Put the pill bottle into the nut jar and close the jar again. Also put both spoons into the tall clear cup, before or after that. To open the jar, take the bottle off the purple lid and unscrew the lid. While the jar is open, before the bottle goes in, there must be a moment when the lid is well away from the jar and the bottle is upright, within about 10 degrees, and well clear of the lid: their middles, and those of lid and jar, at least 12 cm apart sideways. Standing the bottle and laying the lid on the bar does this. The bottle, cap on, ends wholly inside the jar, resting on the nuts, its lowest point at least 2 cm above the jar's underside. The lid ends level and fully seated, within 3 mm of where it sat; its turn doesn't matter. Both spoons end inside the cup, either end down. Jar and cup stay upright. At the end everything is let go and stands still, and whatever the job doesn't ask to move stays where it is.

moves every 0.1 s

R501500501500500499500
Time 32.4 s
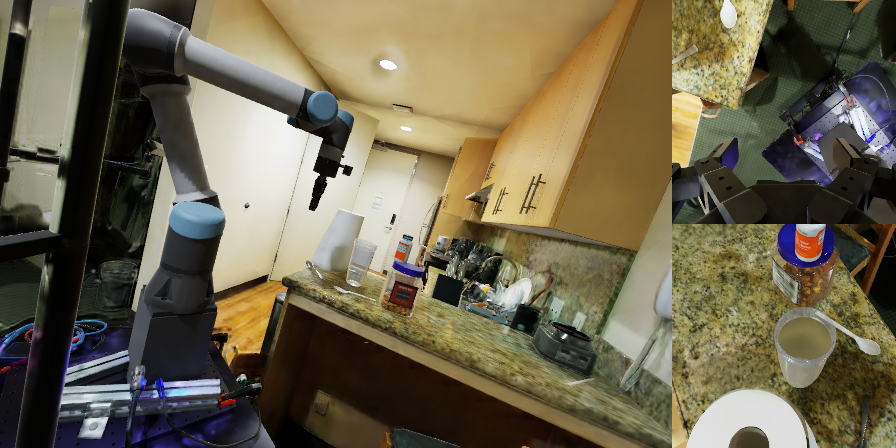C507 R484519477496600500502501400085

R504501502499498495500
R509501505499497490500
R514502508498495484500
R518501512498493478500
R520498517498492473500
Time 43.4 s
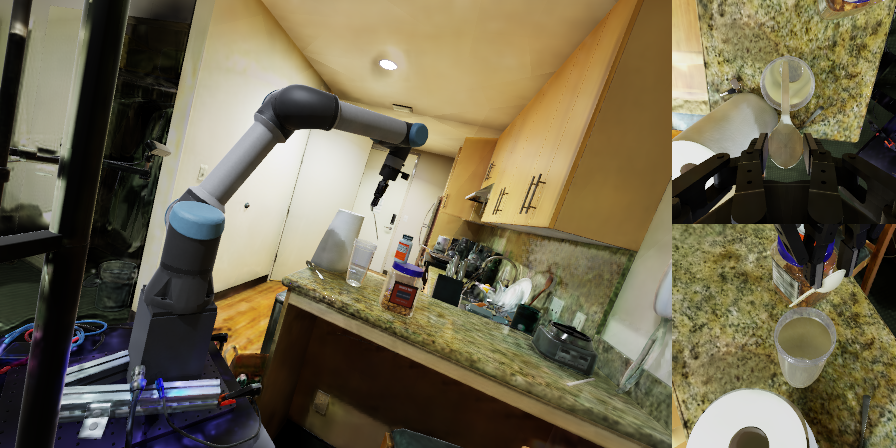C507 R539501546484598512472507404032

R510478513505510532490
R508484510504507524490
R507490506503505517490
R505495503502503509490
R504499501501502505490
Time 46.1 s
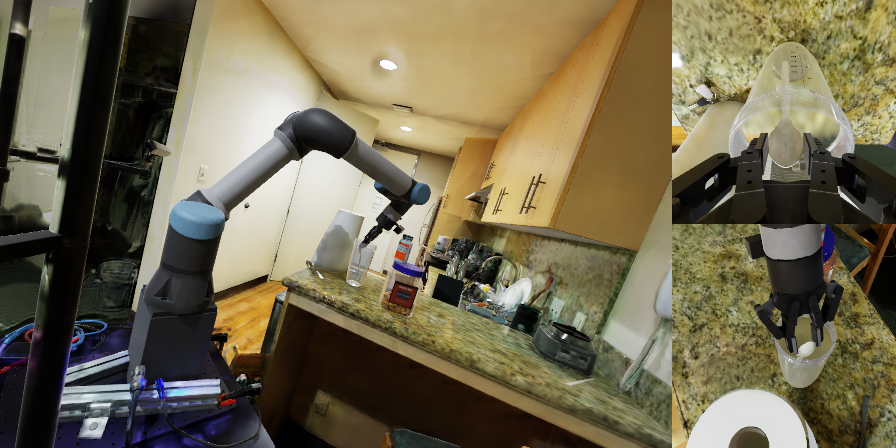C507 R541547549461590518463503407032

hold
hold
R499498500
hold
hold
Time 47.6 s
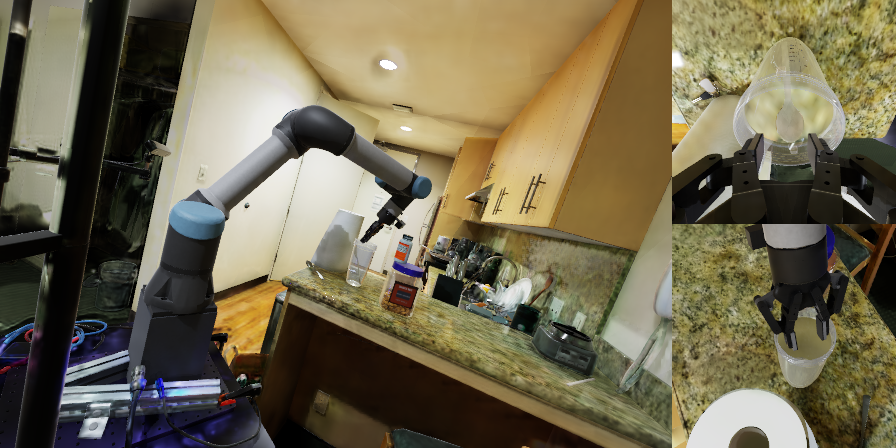C507 R540540548462591518463503407043

R475431490491502496505
R460433483486503493500
R449437478483504491500
R440442475480505489500
R435446472478506489500
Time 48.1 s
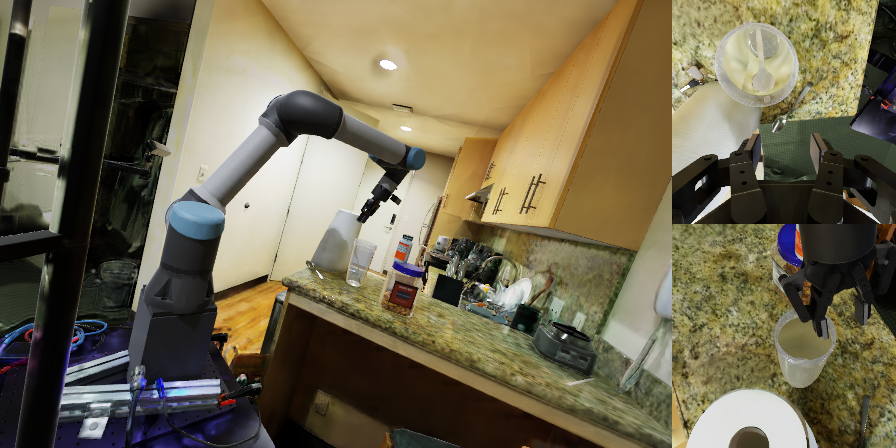C507 R529520544469595506460492409046

R432449471477506488500
R430451470477506488500
R430452469476506488500
R429452469476506488500
R429452469476506488500
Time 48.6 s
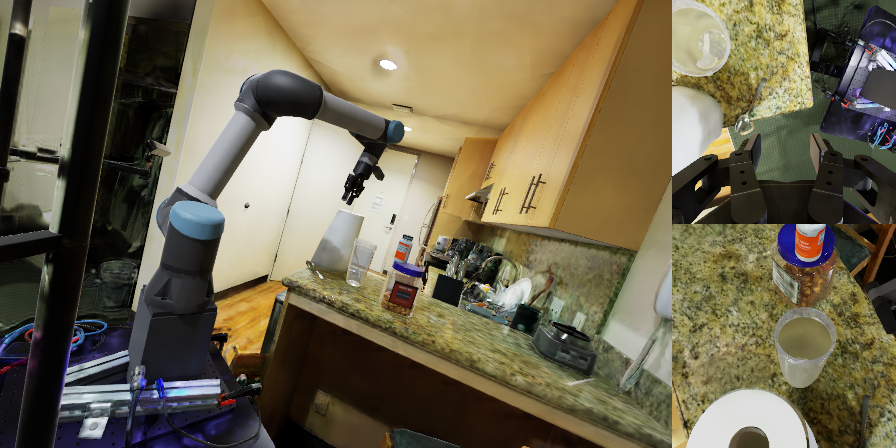C507 R508505535481597484452476415046

R429452469476506488500
R447463477482505491500
R464474484488503494500
R480484491493502497500
R490491495497501498500
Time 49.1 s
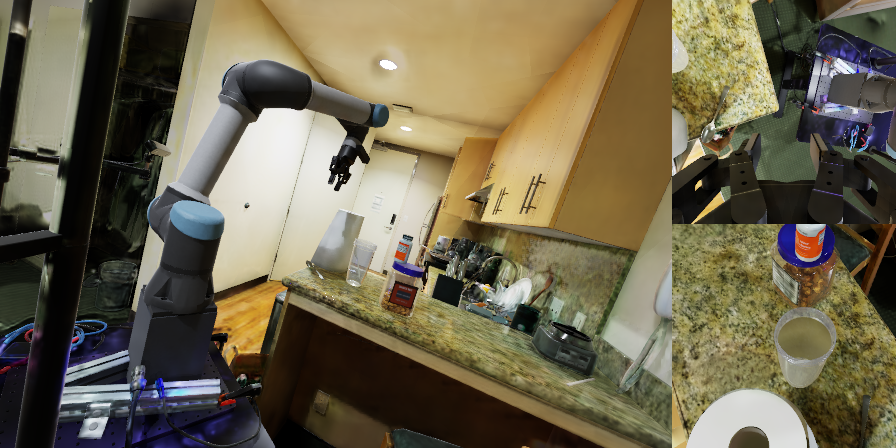C507 R493496529488594468446466423046

R496495498
R498497499
R499498500
hold
hold
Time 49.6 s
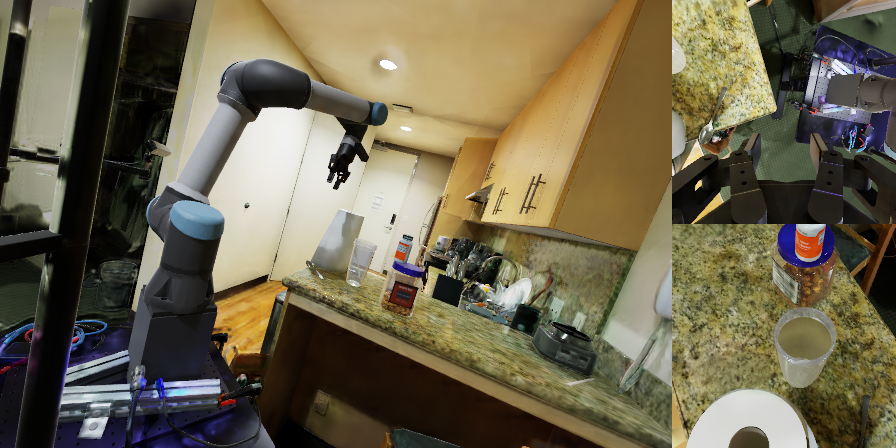C507 R492494528489594467446466423046

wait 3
R503507503499500499500
R508524511495501495500
R515550523491502488500
R521580536486503480500
R523610549483504471500
R518594541485503475500
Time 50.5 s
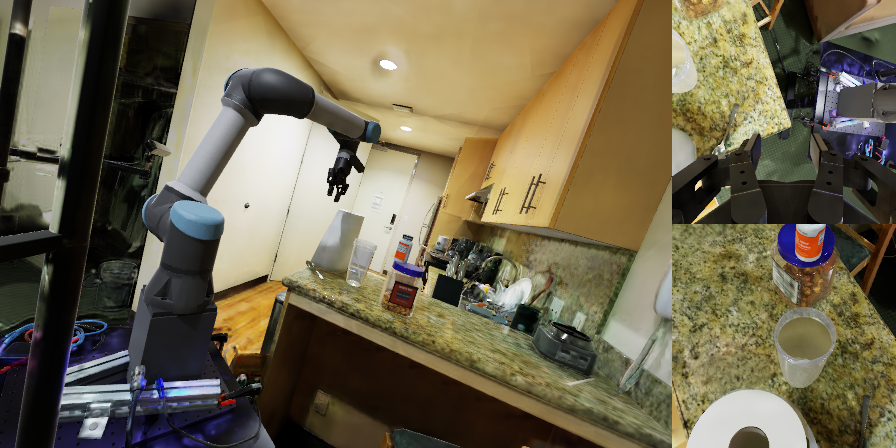C507 R497510536501591458439467428046

R513610548485503469500
R505622551487502464500
R502600541490501470500
R494612543492500464500
R486616542495499461500
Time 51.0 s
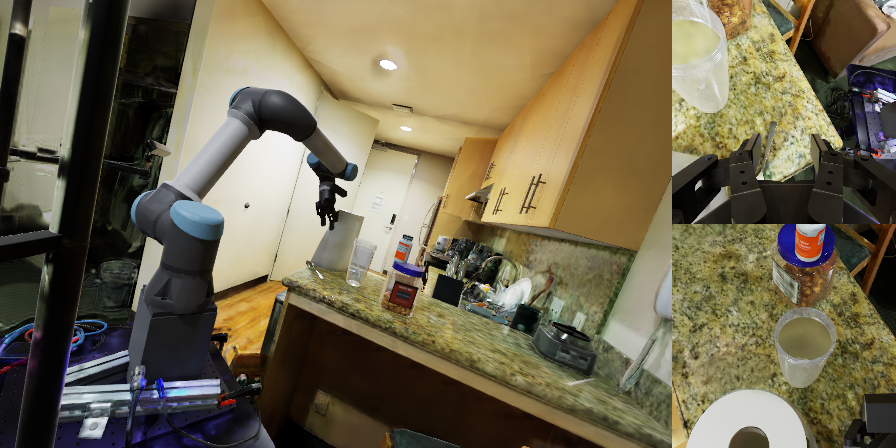C507 R499542550529579447429481432046

R486593532497498468500
R480596531499497466500
R475590526502496467500
R474583522503495469500
R476567516503496475500
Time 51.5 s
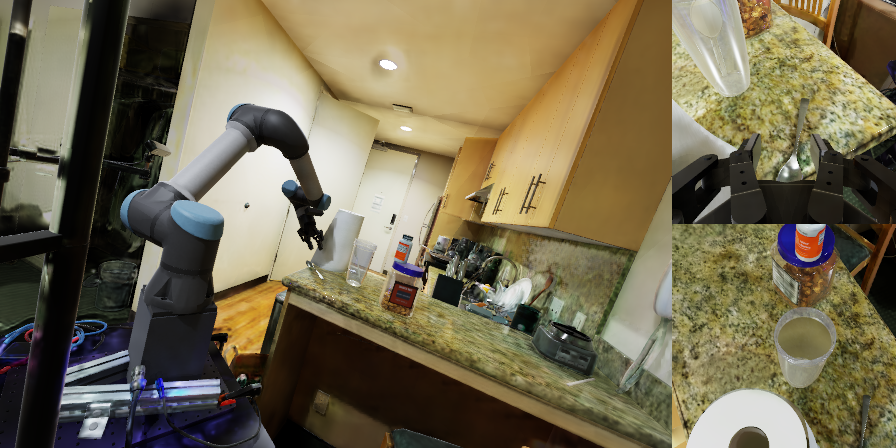C507 R493569560557564448428507430046

R483547509502497483500
R489529504501498490500
R494518501500499495500
R496511499
R498508498
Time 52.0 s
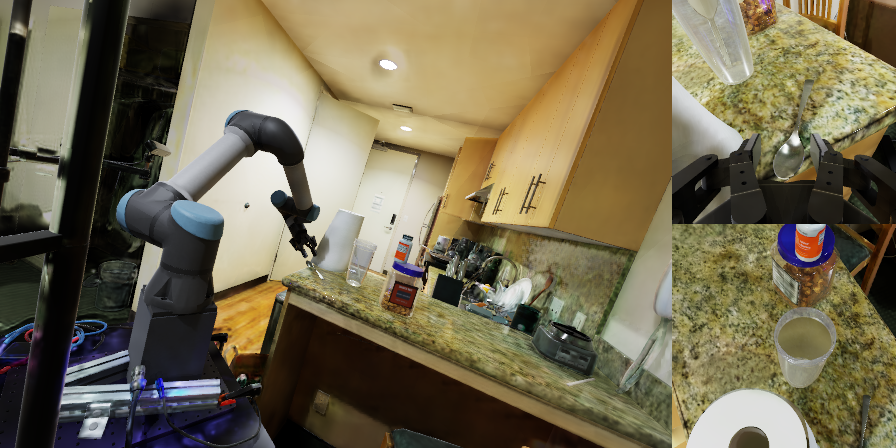C507 R490577562565558450431517429046

R498506498
R499505498
R499503498
R500502499
hold
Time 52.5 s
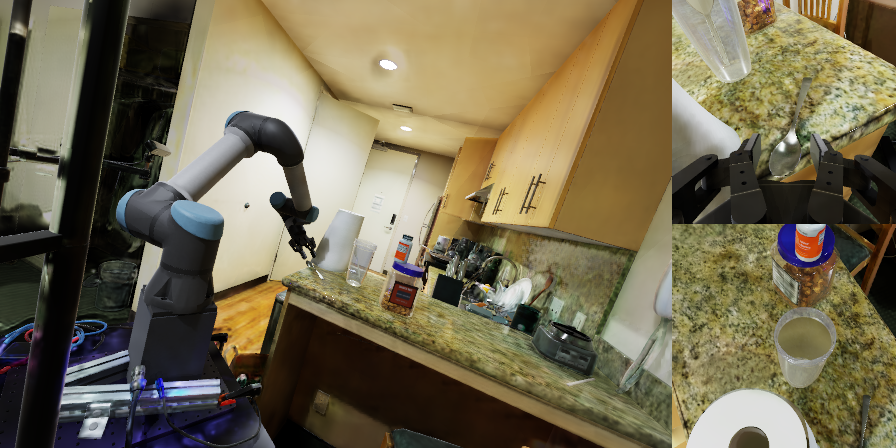C507 R490579561565557450431516429046

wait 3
R501502501
R502505502
R503509503
R504511504
R504514504
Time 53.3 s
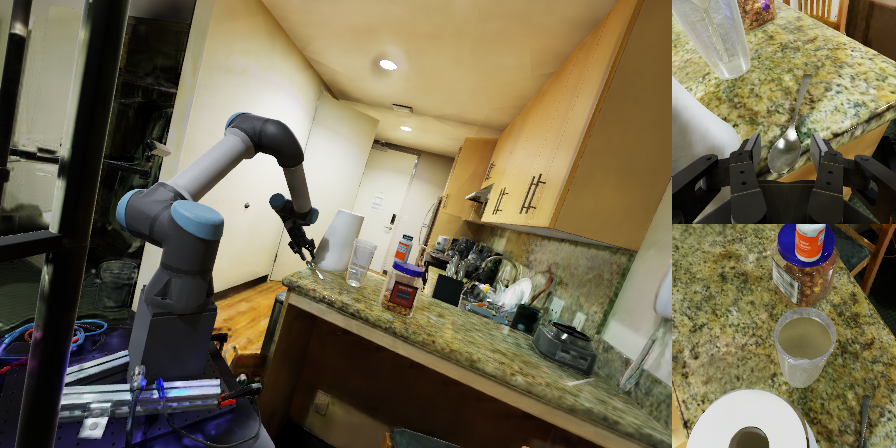C507 R490581562565557450431516429046

R504515504
R503513503
R503511502
R502507502
R502504502
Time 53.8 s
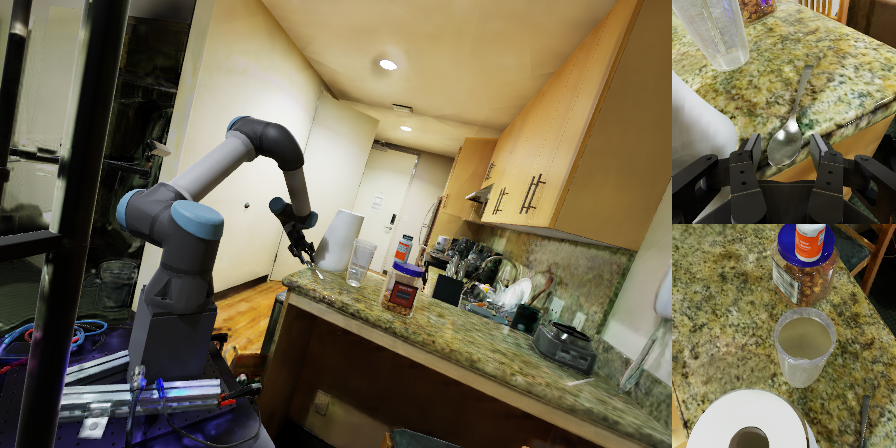C507 R490585562565557450431516429046

R502502501
R502500501
R502499501501500499460
R502499501501500499460
R502499501501500500460
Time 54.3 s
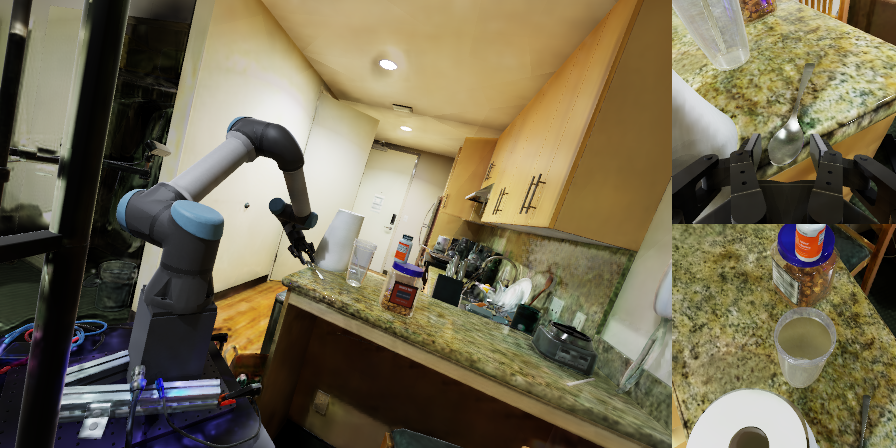C507 R491585562565557450432517429038

hold
R500500500500500500469
R499500499500500500469
R499491500500500500469
R498482501
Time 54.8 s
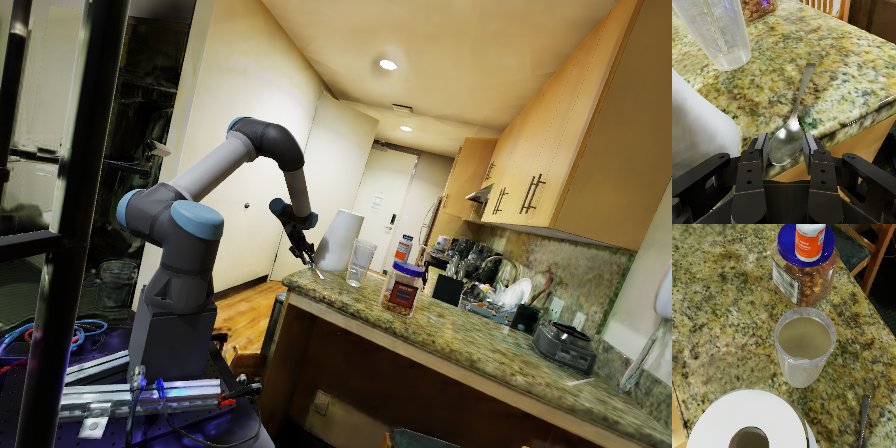C507 R491585563565557451432517429031

R498461501
R498442502
R498425502
R498413502
R497430502
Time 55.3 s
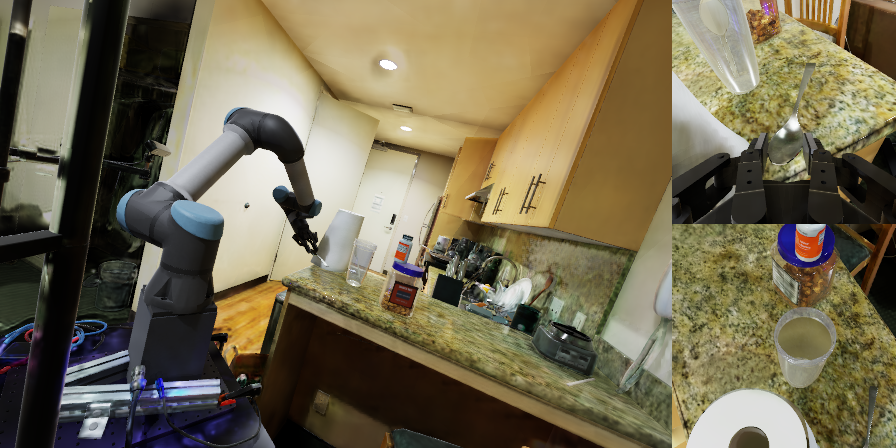C507 R491568563565557450431517429031

R501426501
R505423499
R516418496
R527414492
R524433493
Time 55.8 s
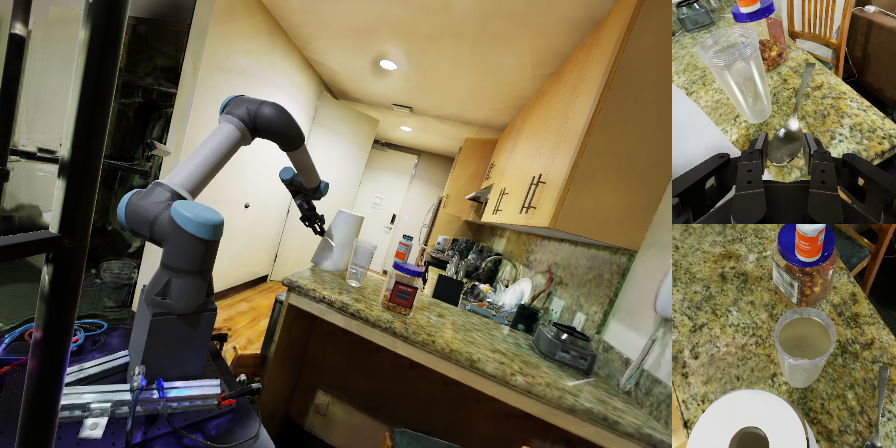C507 R494546562565557450431517429031

R534436490502499504490
R542438488504497508490
R546441486508494514490
R548443486511492519490
R544450488514490522490
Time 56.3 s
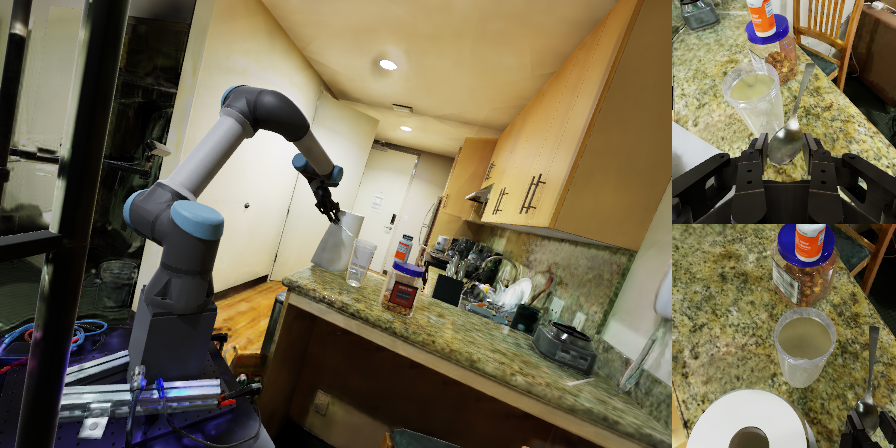C507 R506529559560567456432513428031

R540456489516489524490
R535462491516488525490
R531465492517488525490
R529467493517488526490
R528467493517488526490
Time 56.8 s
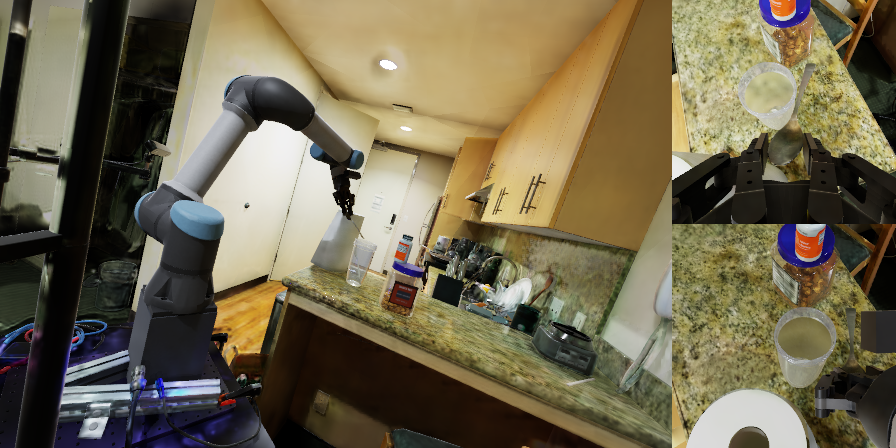C507 R517518556543586474438508422031

R527467494517488526490
R527466494517488526490
R527466493517488526490
R526466493517488526490
R526466493517488526490
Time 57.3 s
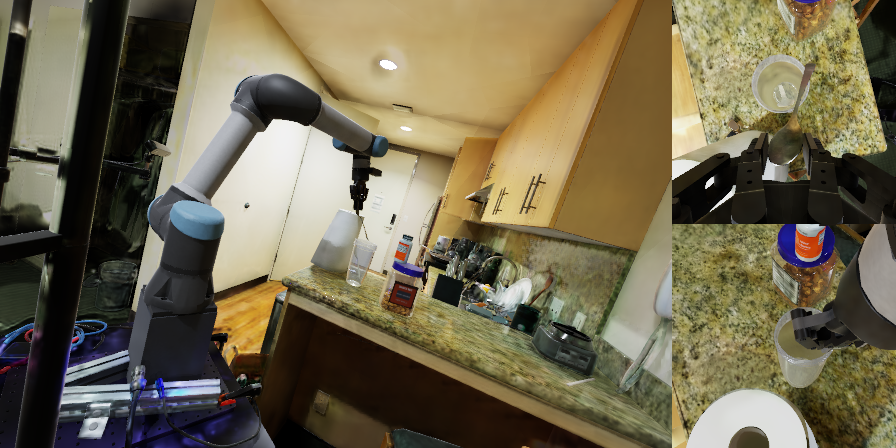C507 R526510554519598494446505416031

R526466493517488526490
R526468493516488526490
R526468492516488526490
R526469492516488527490
R526469492516489527490
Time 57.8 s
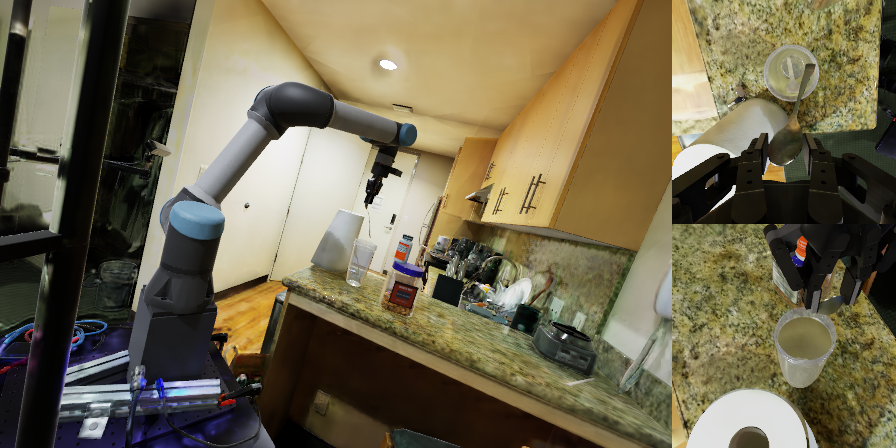C507 R534500552491599511456506411031

R526469492516489527490
R526469492516489527490
R520476494513492520490
R513484496509494514490
R507491498505497508490
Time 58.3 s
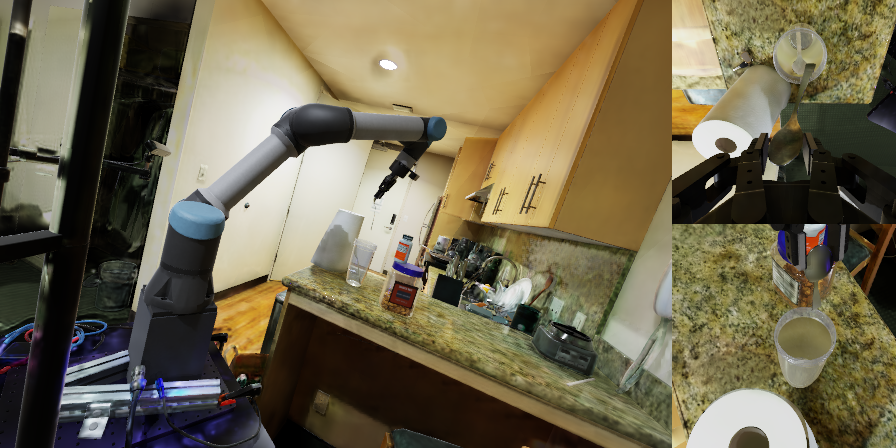C507 R541492550467592523463510408031

R503496499503498504490
R501498500
hold
hold
hold
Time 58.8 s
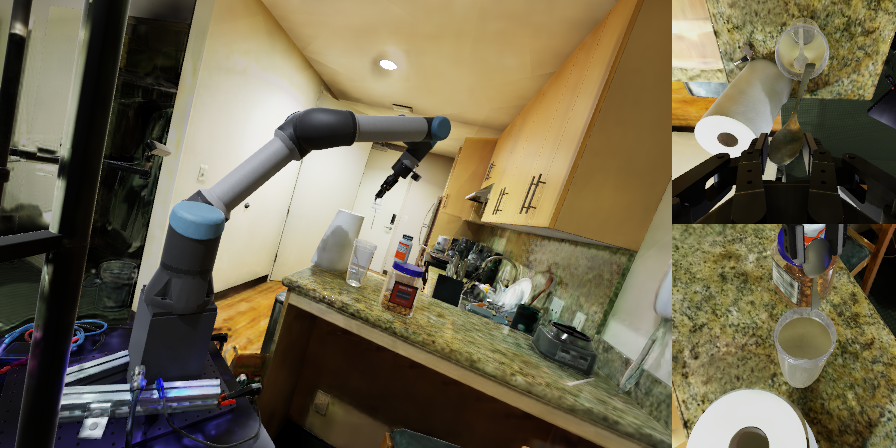C507 R541492550464590524464511407031

hold
hold
R501506501
R505522503
R509546505
R512572507
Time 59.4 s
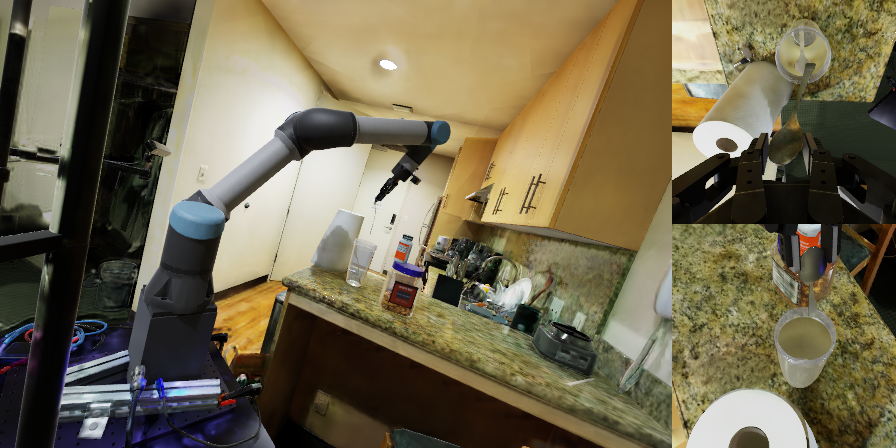C507 R543497550464590524464511407031

R511596506
R506613504
R499621500
R491618496
R486604493
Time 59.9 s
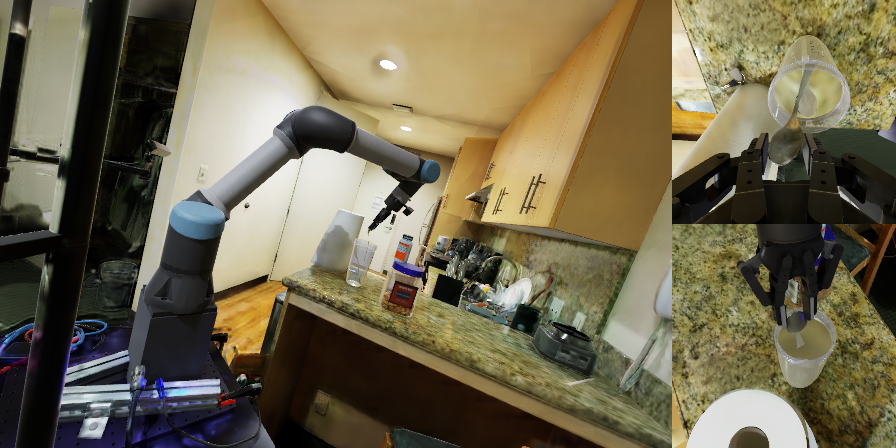C507 R545529551464590524464511407031

R485580492
R488552494
R491530496
R495515497
R497506499
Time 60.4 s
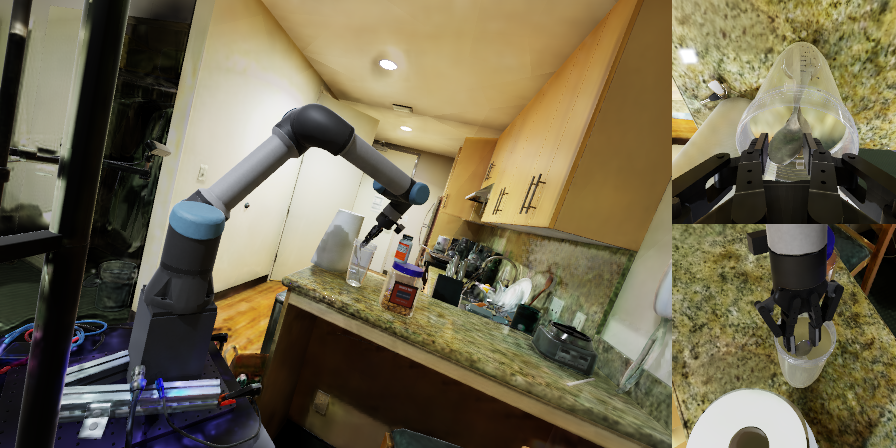C507 R542546550464590524464511407031

R498502499
hold
hold
hold
hold
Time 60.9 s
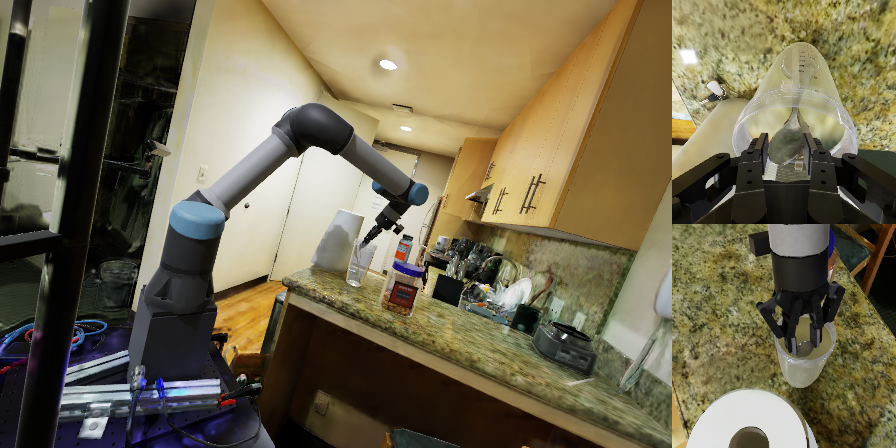C507 R541546549464590524464511407031

hold
hold
R500500501499500500514
R500500501499500500509
R500500500500500500509
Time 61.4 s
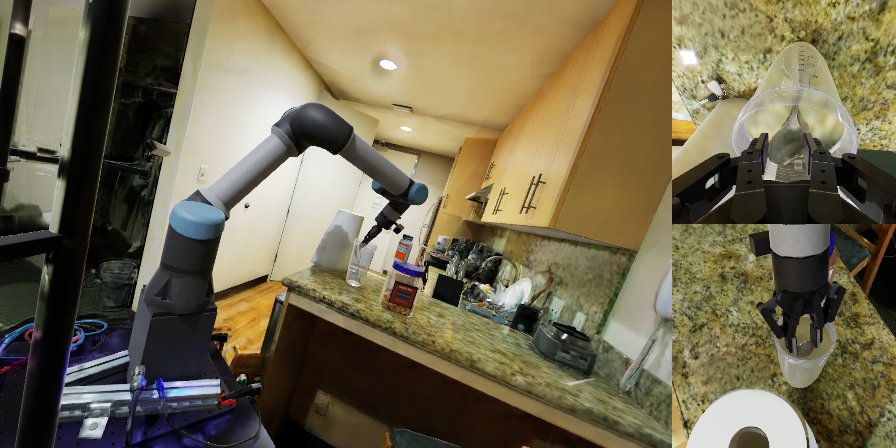C507 R541546549465590524464511407034

R500500500500500500509
R500489500
R500479500
R503460497499500499521
R505443495499501498521
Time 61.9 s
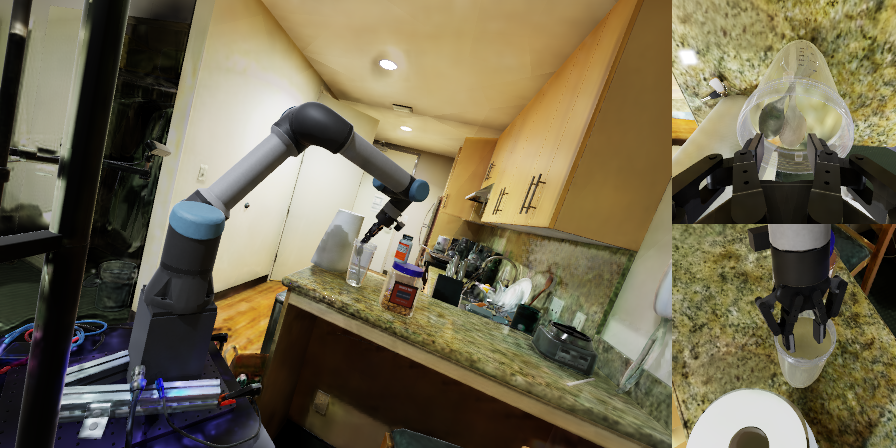C507 R541542549465590524464510407040

R518436480496501493521
R529434467493501489520
R541438453489501484506
R548441444487501481500
R539456455490501484500
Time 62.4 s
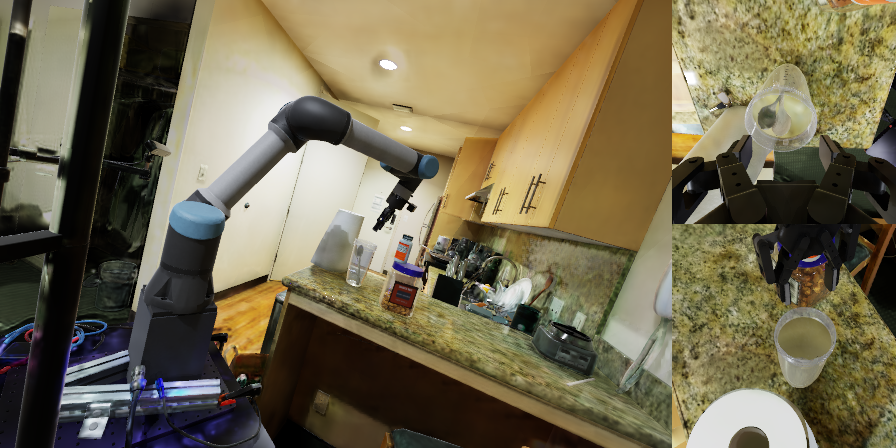C507 R550524540476596516464507407061

R541457452489501483500
R544457450489501483500
R535466460491501486500
R526475470494501490500
R515484482496500494500
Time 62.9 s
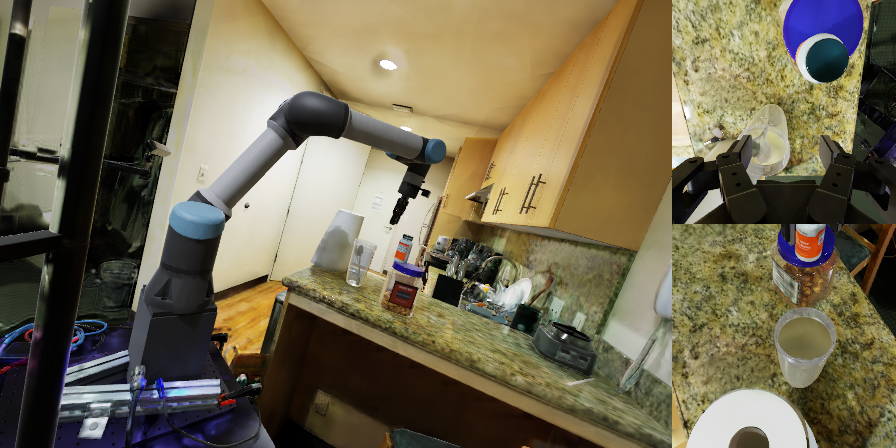C507 R561513528491599506464503407061

R508491490498500497500
R505494494
R503496496
R502497498
R501498499
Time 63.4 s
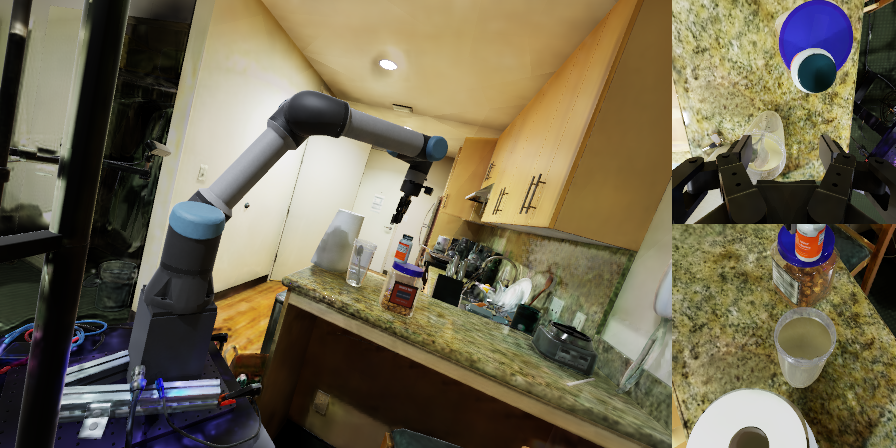C507 R562512526493600505464502407061

hold
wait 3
R512504488499500498500
R534509464496501494500
R546511451494501492500
R540511456494501493500
